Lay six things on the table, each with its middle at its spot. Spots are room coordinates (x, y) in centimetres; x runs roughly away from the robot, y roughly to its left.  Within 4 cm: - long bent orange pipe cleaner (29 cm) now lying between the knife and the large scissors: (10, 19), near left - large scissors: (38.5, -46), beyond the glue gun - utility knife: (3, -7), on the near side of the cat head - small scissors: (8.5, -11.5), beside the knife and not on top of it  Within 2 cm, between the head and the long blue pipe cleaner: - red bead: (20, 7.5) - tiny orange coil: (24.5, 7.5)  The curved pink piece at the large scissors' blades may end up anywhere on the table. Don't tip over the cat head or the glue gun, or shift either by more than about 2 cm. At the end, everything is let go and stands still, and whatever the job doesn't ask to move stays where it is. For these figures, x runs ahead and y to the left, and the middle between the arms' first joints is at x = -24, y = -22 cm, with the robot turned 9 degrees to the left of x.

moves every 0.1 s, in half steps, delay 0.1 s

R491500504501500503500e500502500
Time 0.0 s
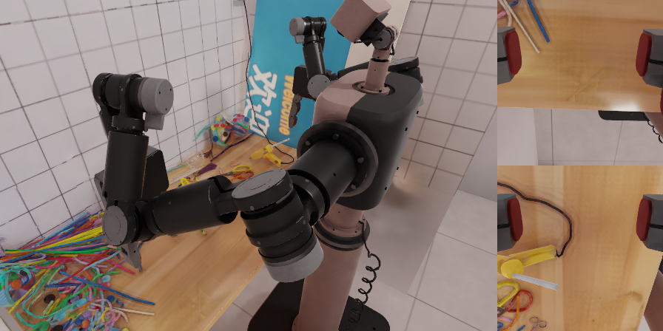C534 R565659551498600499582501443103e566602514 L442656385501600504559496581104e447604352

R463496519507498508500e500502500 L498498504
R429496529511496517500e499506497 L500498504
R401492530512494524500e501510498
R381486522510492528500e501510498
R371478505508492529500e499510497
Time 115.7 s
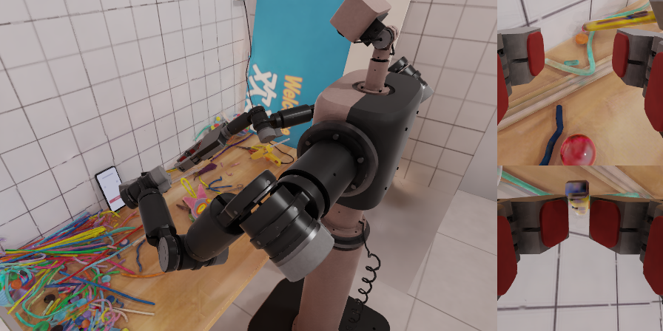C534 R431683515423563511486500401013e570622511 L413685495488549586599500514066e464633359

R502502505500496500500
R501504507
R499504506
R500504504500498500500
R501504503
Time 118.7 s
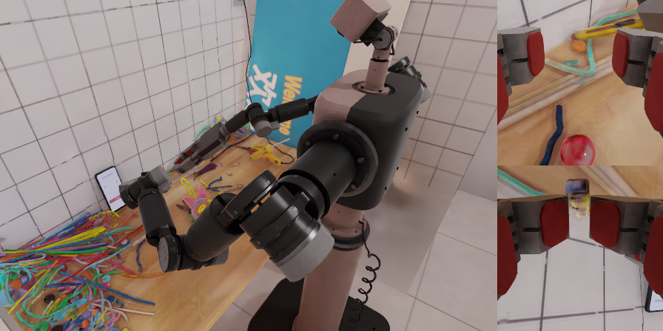C534 R428686515422563499501500400013e569617515 L413685495488549586599500514066e464633359

hold
hold
hold
L499502502500500500467
L498502504500498500467
L498502504
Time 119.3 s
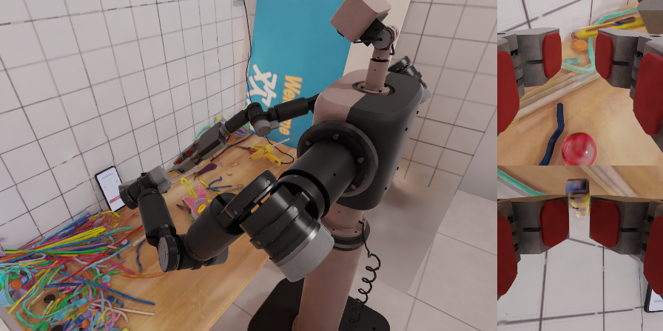C534 R427686515422563499501500400013e568616515 L412686495487549586599500515025e464633359

L498504504498498499507
L498502504
L498502504
L498502504498498499500
L497502505
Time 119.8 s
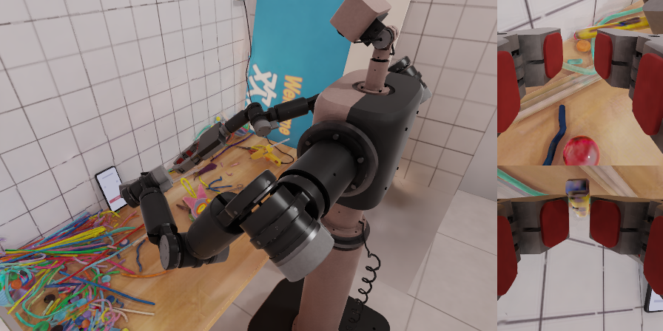C534 R427686515422563499502500400013e568616515 L412686496486550586599499516033e464633360

L500502504
L499502502499498502500
L498502504
L500502504
L498502504500498500500
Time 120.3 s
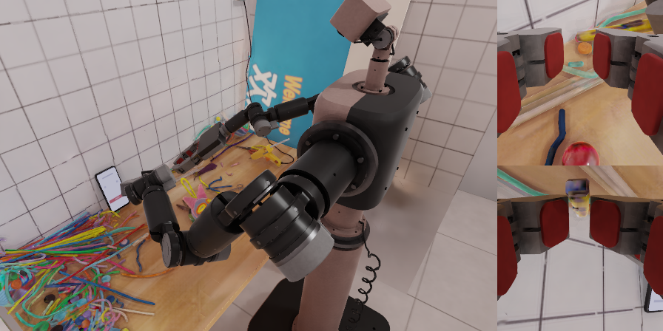C534 R427686515422563499502500400013e568616515 L411687497485551585598500518032e465633362

L496502503
L498504504498498499500
L498502504
L498502504500498500500
hold
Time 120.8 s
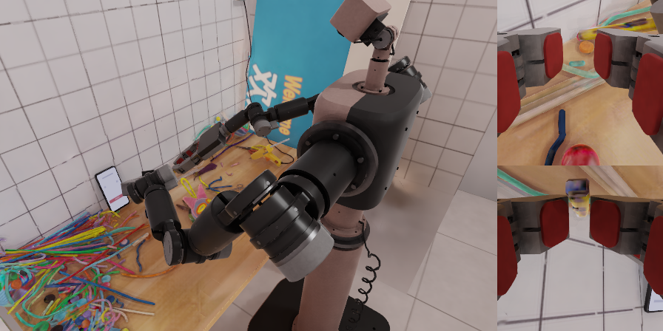C534 R427686515422563499502500400013e568616515 L411687497484551584598500519033e465633363

L501504503
L498504504498498499500
L498502504
L498502504
L498502504500498500500
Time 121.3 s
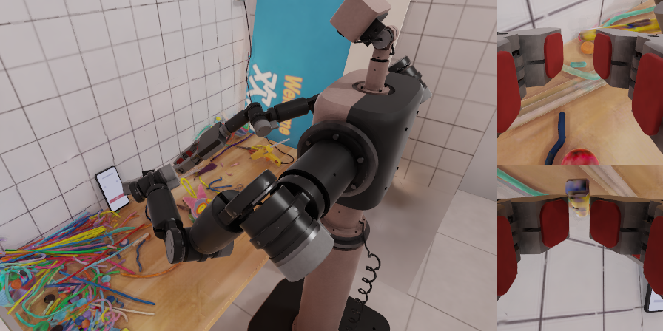C534 R427686515422563499502500400013e568616515 L410688498483552584598500521032e466632364

L498504504
L497502505498498499500
L497502505
hold
L499500502500498500500
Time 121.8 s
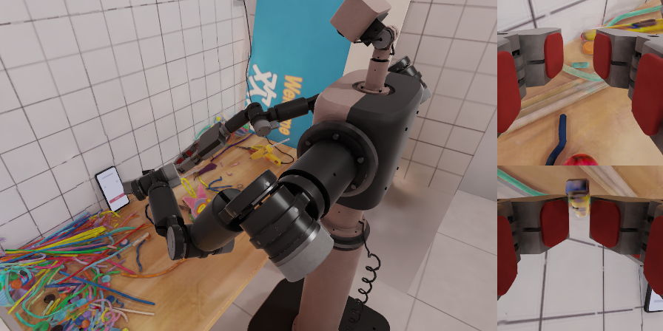C534 R427686515422563499502500400013e568616515 L410689499481553583597499522033e467632366

L498502504
L500502504500498500500
L498502504
L498502504500498500500
L498502504
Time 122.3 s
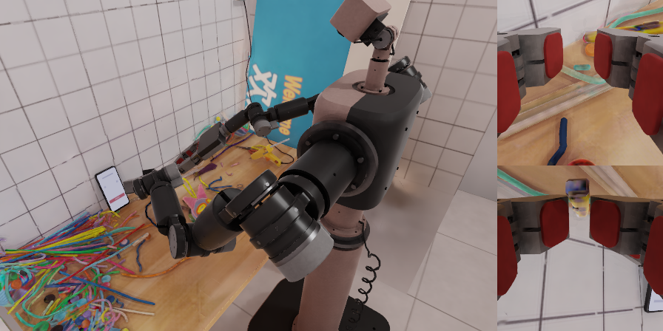C534 R427686515422563499502500400013e568616515 L409689500480553582597500524032e467632367

L500504504498498499500
L498502504
hold
L499502502
L499504502
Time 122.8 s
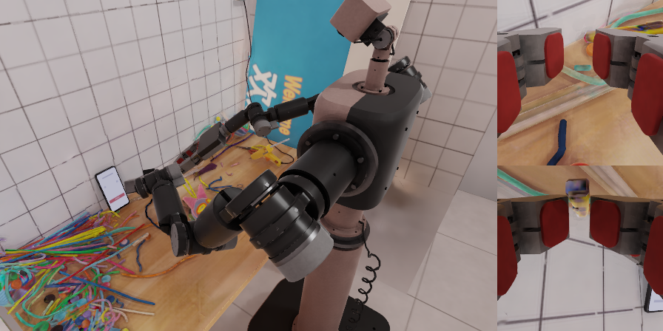C534 R427686515422563499502500400013e568616515 L409690500479554582597500525033e468632368

L499506502
L499506502
L499504502
L499504502
L499504502
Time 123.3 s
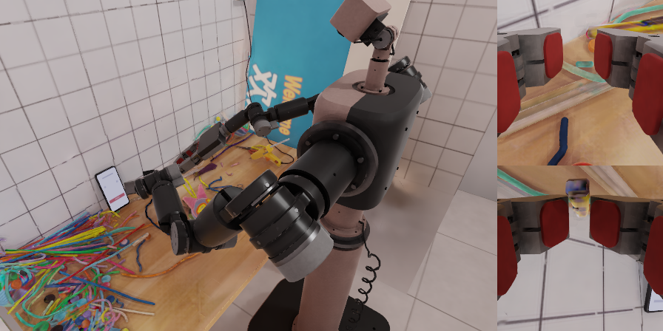C534 R427686515422563499502500400013e568616515 L408691501479554582597500525033e468631369

L499506502
L499504502
L499504502
L500506500
L500506500
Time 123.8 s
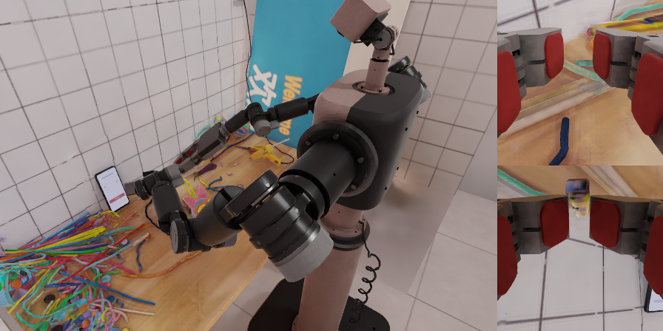C534 R427686515422563499502500400013e568616515 L408692501479554582597500525032e468631369

L500504500
L501502498
L504500497
L502500496
L502502496
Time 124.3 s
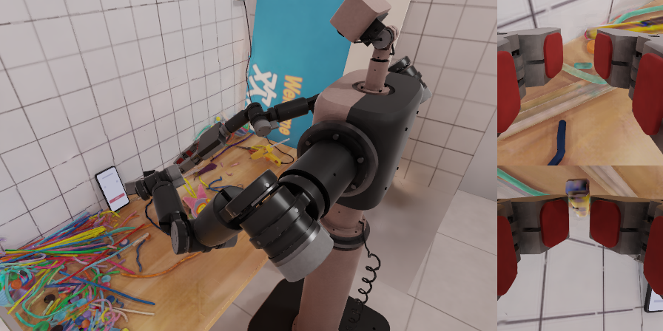C534 R427686515422563499502500400013e568616515 L409691501479553582597500525033e468631369

L502502496
L504502497
L502502496
L502502496
L502502496
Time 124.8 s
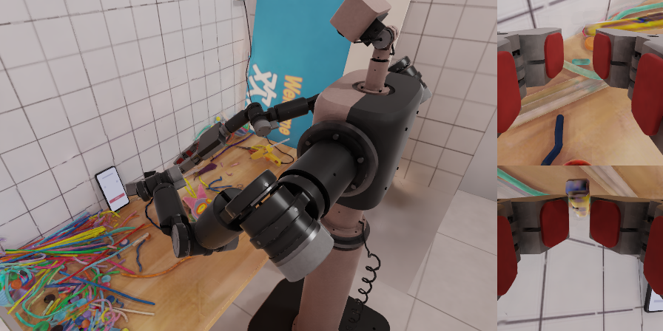C534 R427686515422563499502500400013e568616515 L409691500479553582597500525032e469633368

L505502496
L503500495
L502502496
L502502496
L504502497
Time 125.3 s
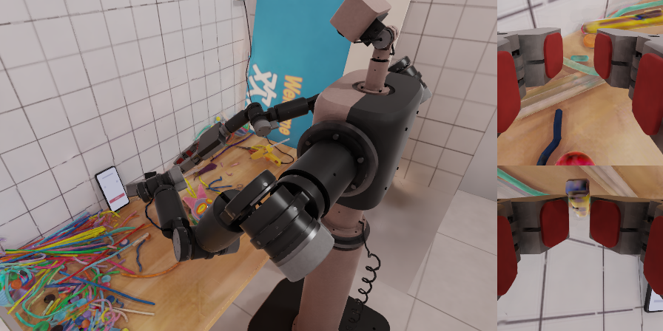C534 R427686515422563499502500400013e568616515 L410691499479553582597500525032e469634367

L502500496
L502500496
L502502496
L502502496
L502502496
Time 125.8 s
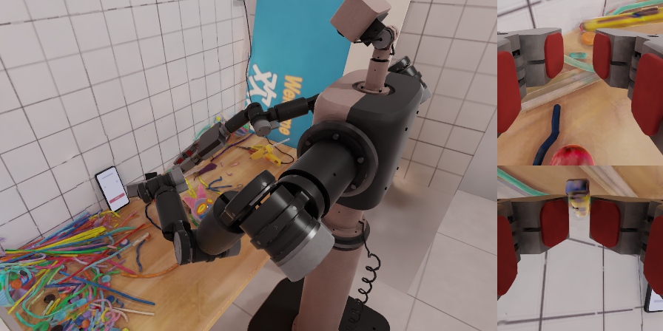C534 R427686515422563499502500400013e568616515 L411691498479553582597500525032e470635366

L504502497
L504502497e510510498
L504502497
L504500497
L502502496
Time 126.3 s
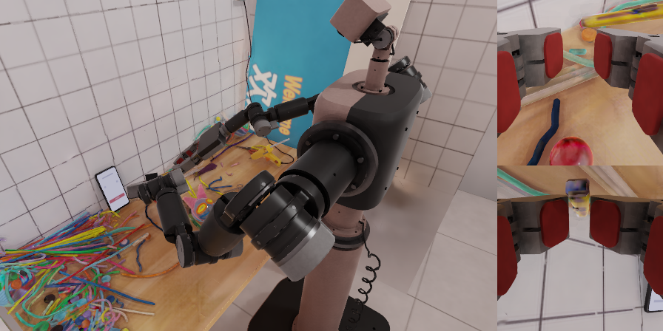C534 R427686515422563499502500400013e568616515 L412691497479553582597500525032e471637365

L501500498
L500498500
L499496502
hold
L499496502
